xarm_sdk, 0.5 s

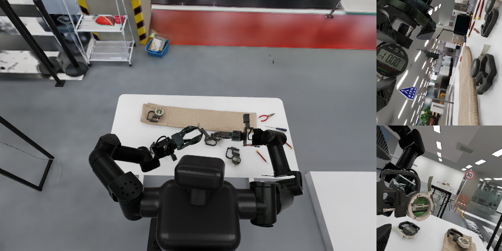R 422 -84 222, 8 99 -6, 39 -9 -92, 96. L 458 -25 195, 52 -85 -3, 82 52 -23, 56. Camera -153 37 1304, 50 0 -86, 2 -100 1
right.set_servo_cartesian([421.6, -84.2, 221.7, -93.8, -23.1, -3.2])
right.set_gripper_position(849)
left.set_servo_cartesian([457.6, -24.9, 195.2, -98.1, 76.5, -156.3])
left.set_gripper_position(493)

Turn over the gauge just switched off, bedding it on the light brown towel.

right.set_servo_cartesian([422.6, -84.3, 221.1, -94.0, -23.2, -3.2])
right.set_gripper_position(846)
left.set_servo_cartesian([458.6, -27.0, 199.2, -95.5, 76.6, -153.7])
left.set_gripper_position(127)
